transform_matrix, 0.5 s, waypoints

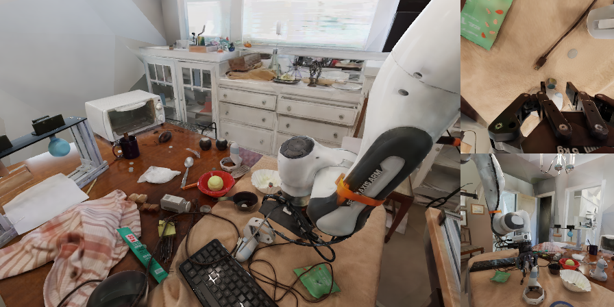R 455 -10 63, -7 -32 -94, 98 -21 0, 40. Camera 386 519 616, 45 -73 -52, -85 -52 0
matrix: 0.195 0.978 -0.072 0.455 0.923 -0.208 -0.323 -0.010 -0.331 -0.003 -0.944 0.063; gripper: 0.040

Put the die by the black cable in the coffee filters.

matrix: 0.195 0.978 -0.072 0.449 0.924 -0.208 -0.320 -0.033 -0.328 -0.005 -0.945 0.025
